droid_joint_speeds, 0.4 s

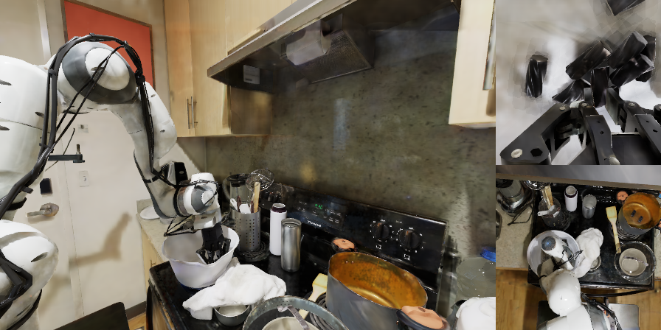R joints 32 17 -15 -137 -16 152 120, 477 122 41, 0 -18 -98, 100 2 -1, 15. Camera 134 -459 502, 64 76 -13, 76 -65 -1

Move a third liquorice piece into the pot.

[0.01, -0.31, 0.00, 0.00, 0.00, -0.30, -0.05, 0.81]
